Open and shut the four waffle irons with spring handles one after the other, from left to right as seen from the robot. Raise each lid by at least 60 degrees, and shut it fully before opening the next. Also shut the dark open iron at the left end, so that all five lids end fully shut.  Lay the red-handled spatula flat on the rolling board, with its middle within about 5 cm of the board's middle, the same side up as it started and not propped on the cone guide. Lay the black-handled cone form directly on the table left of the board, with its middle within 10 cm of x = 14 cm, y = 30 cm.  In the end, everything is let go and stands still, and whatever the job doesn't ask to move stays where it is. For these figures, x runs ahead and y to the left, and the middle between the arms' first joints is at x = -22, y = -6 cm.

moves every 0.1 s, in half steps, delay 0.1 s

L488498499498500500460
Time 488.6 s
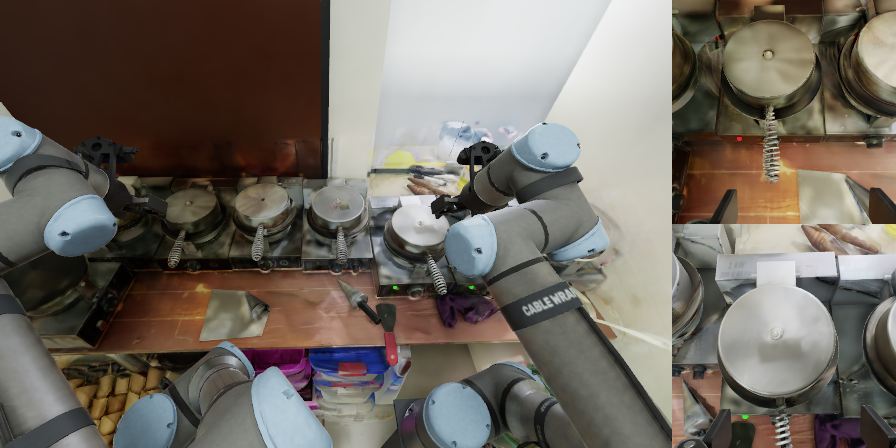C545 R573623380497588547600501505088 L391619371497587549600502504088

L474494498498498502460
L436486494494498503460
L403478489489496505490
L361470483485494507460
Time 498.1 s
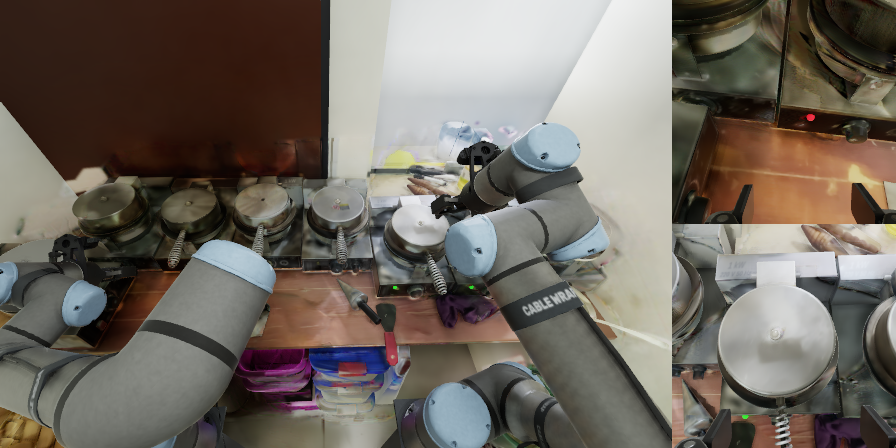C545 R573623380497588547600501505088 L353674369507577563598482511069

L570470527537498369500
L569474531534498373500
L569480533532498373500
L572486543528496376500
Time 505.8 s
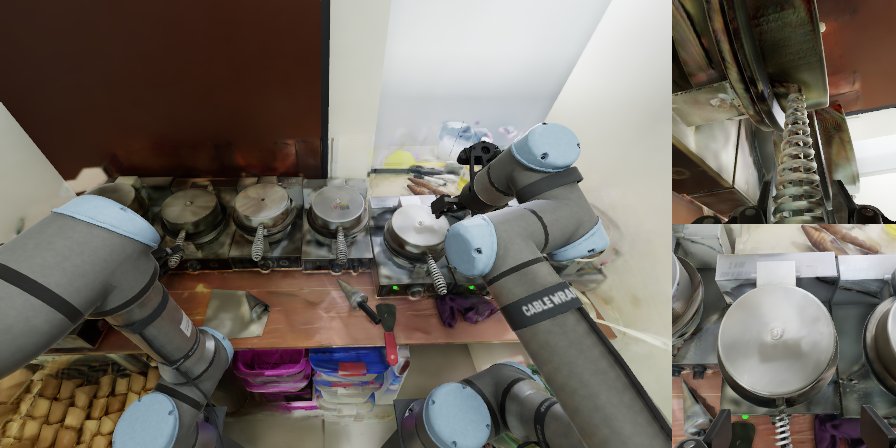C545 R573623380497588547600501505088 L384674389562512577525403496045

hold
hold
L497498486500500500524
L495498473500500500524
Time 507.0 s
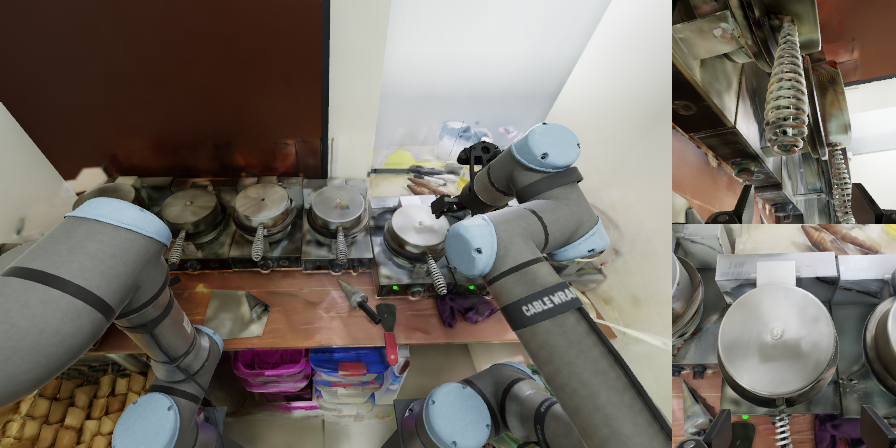C545 R573623380497588547600501505088 L393673371568516572526403498068

L708432534490540517500
L711428542493538513500
L712442553492536503500
L713456559493534493500
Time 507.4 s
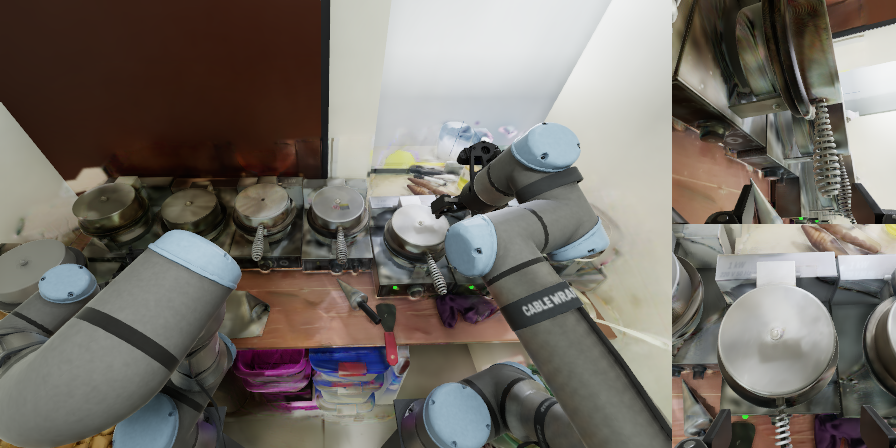C545 R573623380497588547600501505088 L417666374577525559532405498068

L691486567491526485500
L666510570490520479500
L624522568493510485476
L588528563497504494476
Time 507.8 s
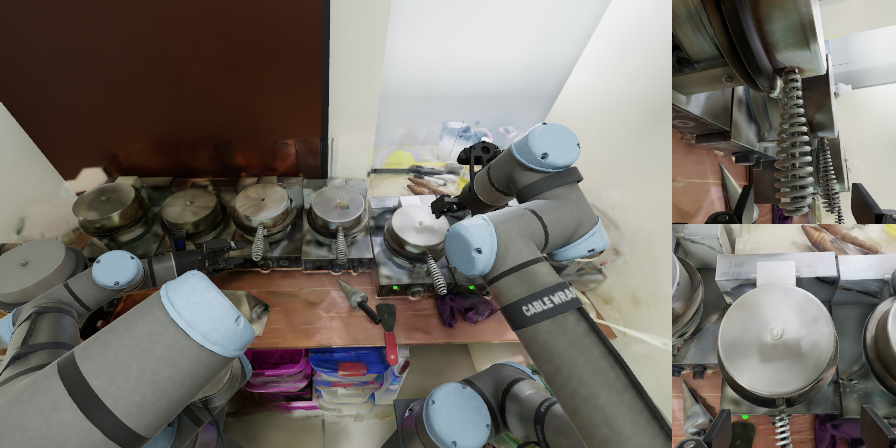C545 R573623380497588547600501505088 L439664382584523549527404498068

L556520546498500500476
L533512529
L519506516500500502488
L509502507
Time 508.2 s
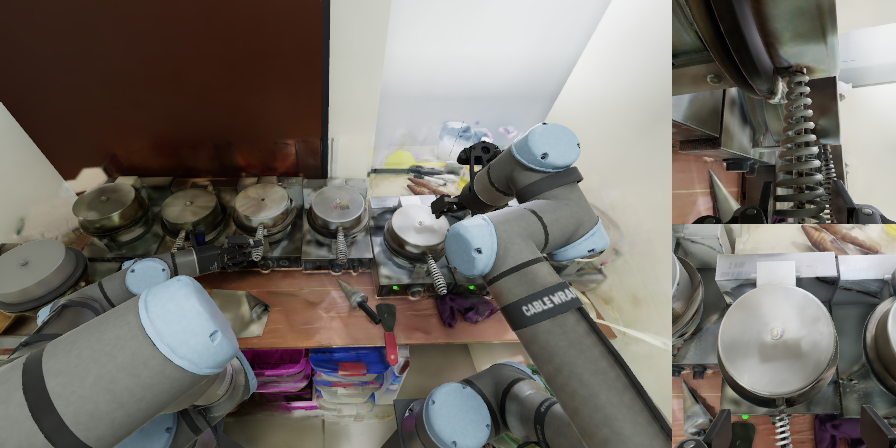C545 R573623380497588547600501505088 L447667388585523548526403500044

L506500503
hold
hold
hold
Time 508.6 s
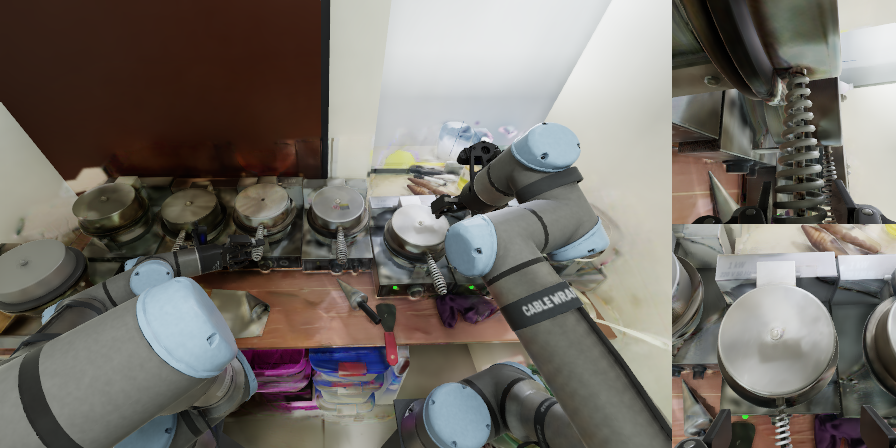C545 R573623380497588547600501505088 L448667389585523548526404500044

hold
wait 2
L498488500496498500500
L498476502492498499500
L499438506480498498500
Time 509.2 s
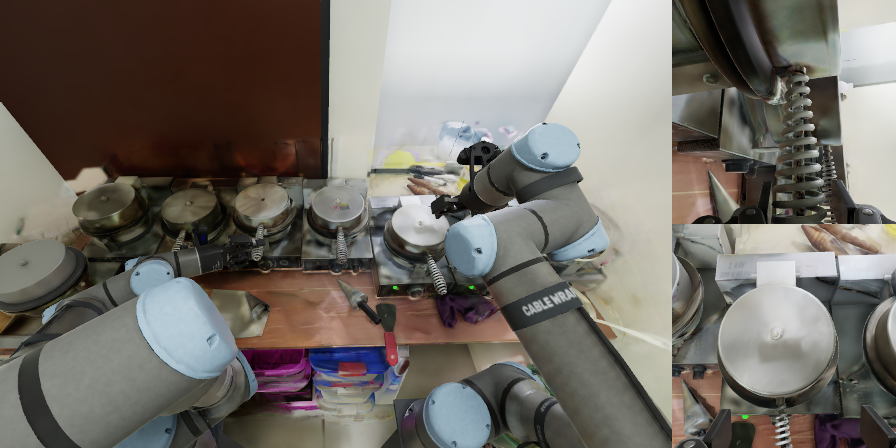C545 R573623380497588547600501505088 L448667389585523547526403500044

L499406510470498499500
L500360522454498498500
L501324532442498498500
L501302554432498497500
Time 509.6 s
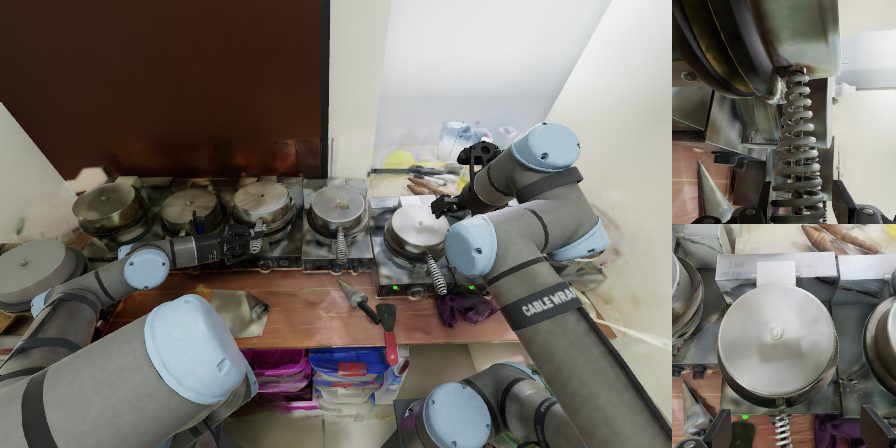C545 R573623380497588547600501505088 L448657390585528545525404512045

L499290570426498497500
L499294592424500499500
L500300608422500499500
L498312628420500498500
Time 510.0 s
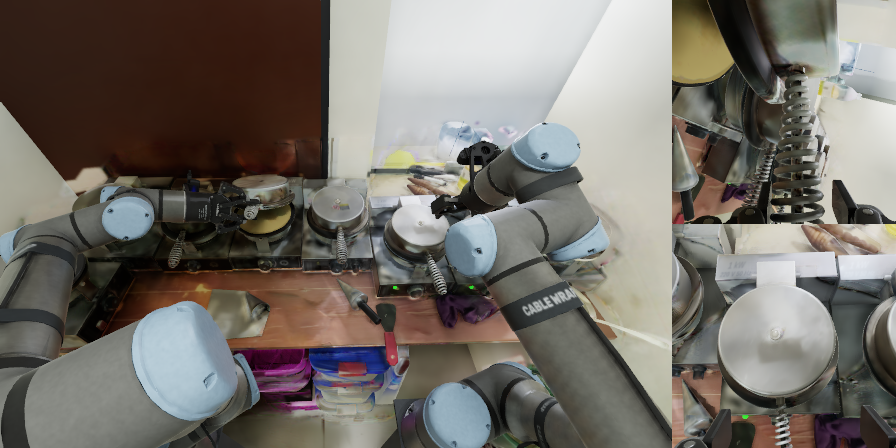C545 R573623380497588547600501505088 L448633398585539535524412540045

L498322642420500496500
L497340656420500496500
L498354667422500497500
L496378662428500497500
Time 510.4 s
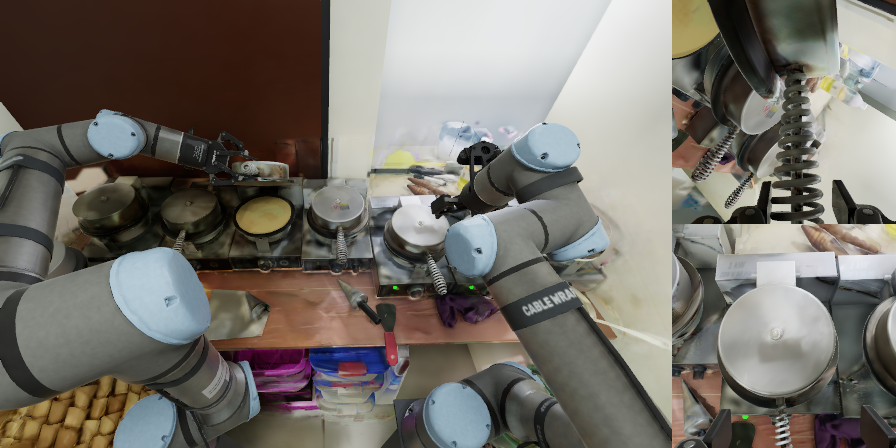C545 R573623380497588547600501505088 L447611414586547520523429567045

L495400656434500498500
L496426630448500497500
L494446608460500498500
L495466572474500500500
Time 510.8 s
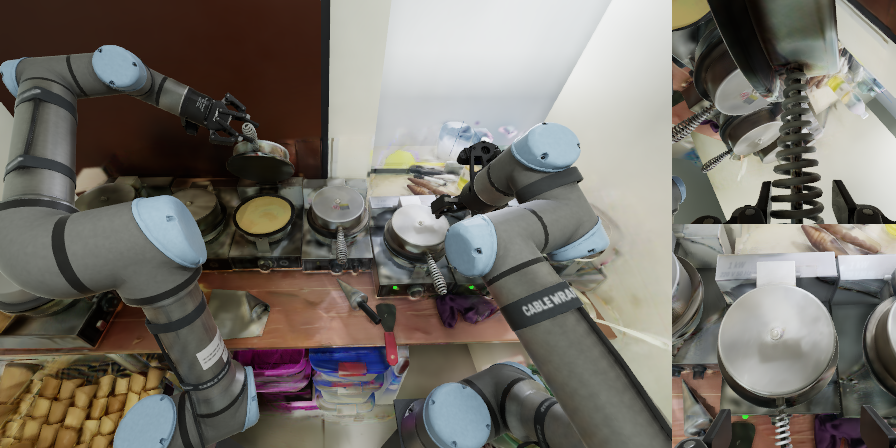C545 R573623380497588547600501505088 L446598433587549506522450584045

L496482544486500501500
L498492524492498499500
L499496512
L499498506
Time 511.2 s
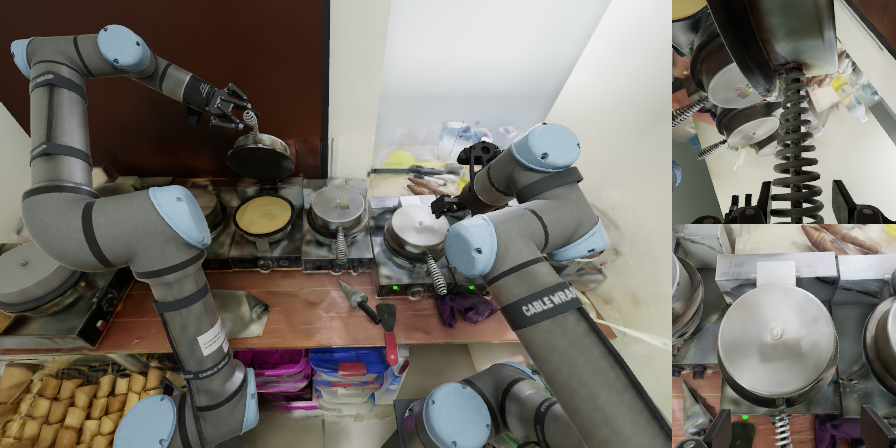C545 R573623380497588547600501505088 L446594440587550502522457588045

L500500504
hold
hold
hold
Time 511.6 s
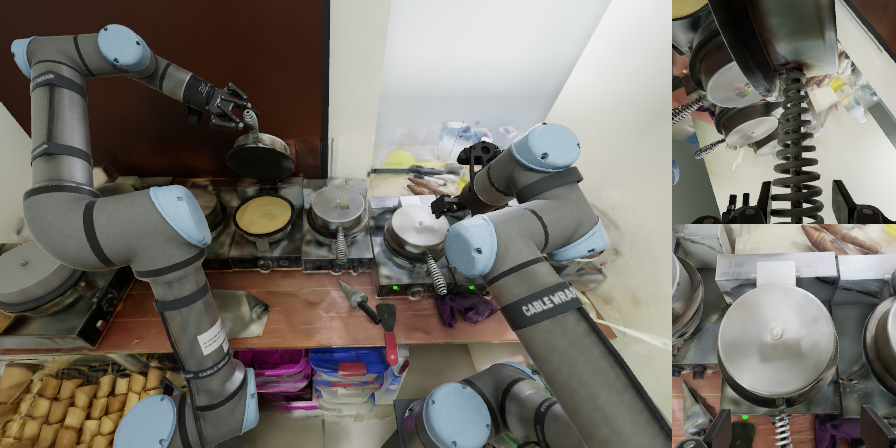C545 R573623380497588547600501505088 L446594440587549502522458588045

hold
L499506488506500501500
L500512476510500501500
L504530438524502502500
L507546404536502503500
L509578366552502505500
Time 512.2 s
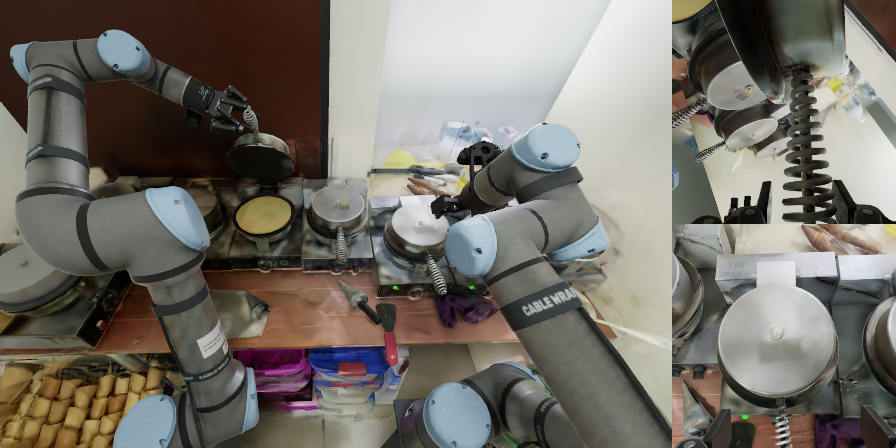C545 R573623380497588547600501505088 L446596438587549504522454586045

L512604336564500504500
L513630322572500505500
L513648318578500505500
L512668328582500506500
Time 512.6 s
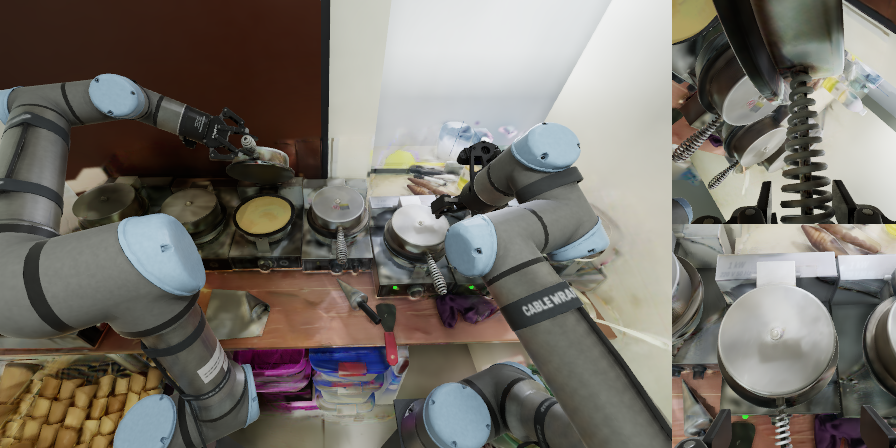C545 R573623380497588547600501505088 L447606421586548516522435573045

L511680340582500506500
L510694358584500506500
L510702372584500506500
L508706394582498504500
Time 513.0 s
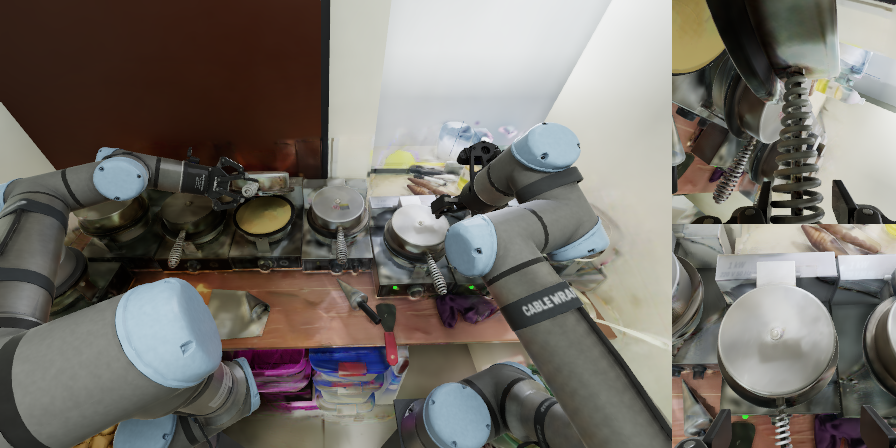C545 R573623380497588547600501505088 L448627402586541531524415547045

L508706412580498504500
L506686438570498503500
L504664458560500504500
L502630476546500502500
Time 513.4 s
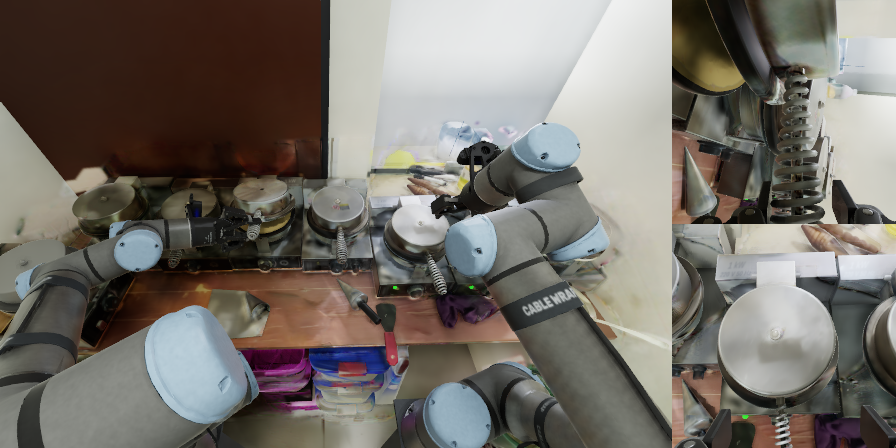C545 R573623380497588547600501505088 L448651391585530543525405517045

L499602488536502501500
L499568494522500502500
L498540498514500501500
L500522498508500501500
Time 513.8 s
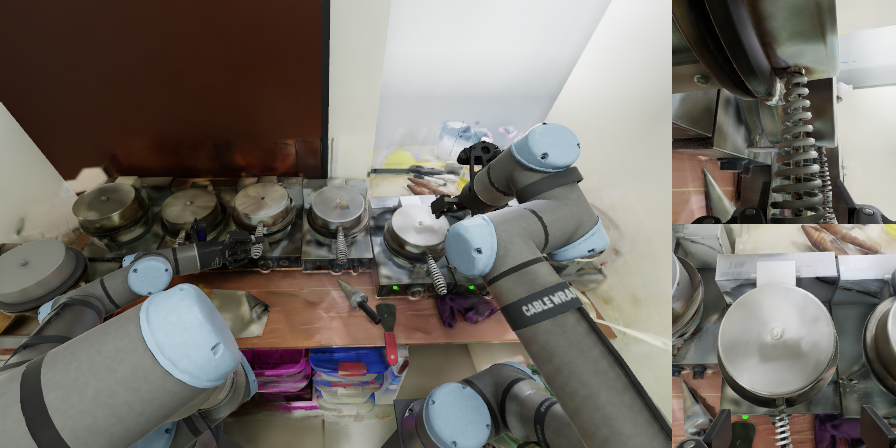C545 R573623380497588547600501505088 L448665389585523547526403502045

L500510498
L500506498
hold
L500504498
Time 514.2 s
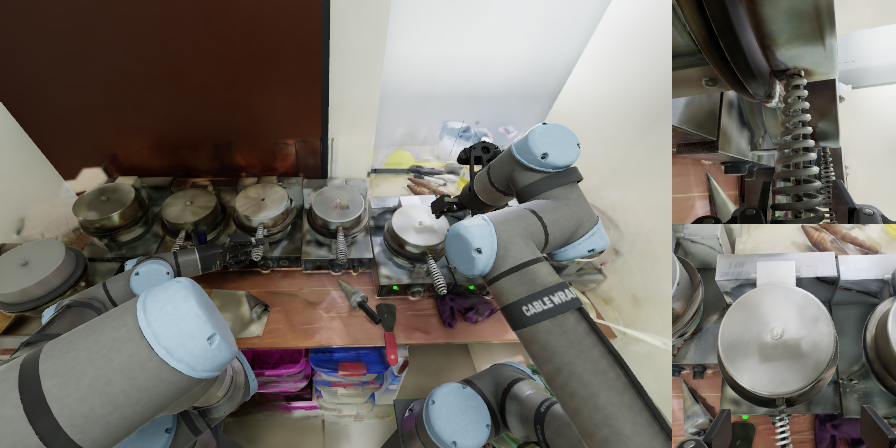C545 R573623380497588547600501505088 L448666389585522548526403499045

hold
hold
hold
hold
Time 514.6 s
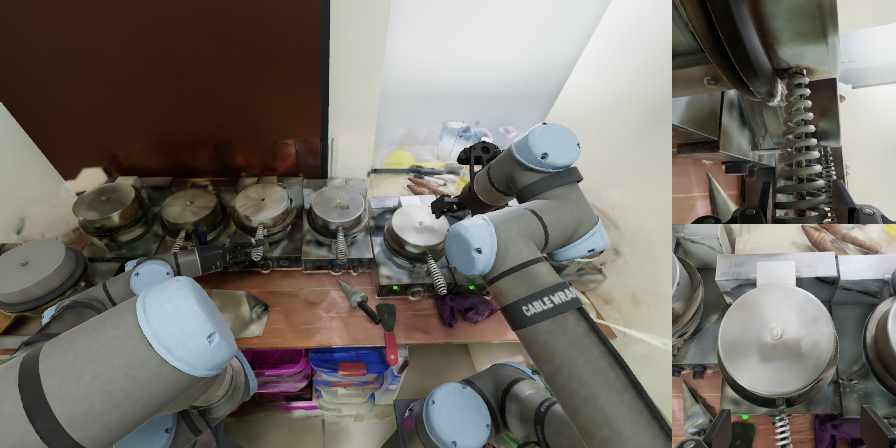C545 R573623380497588547600501505088 L448667389585522548526403499045

hold
L497498486500500500524
L495496471500500500524
L492492439500500500524
L491490411500500500524
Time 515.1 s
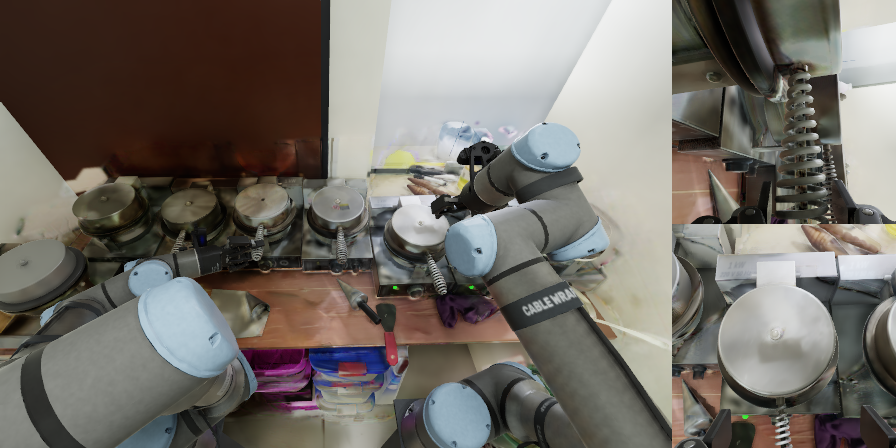C545 R573623380497588547600501505088 L448667387585522548526403500050

L526510394497502512512
L565530386492502523500
L607524412495502530500
L630514440499502532500
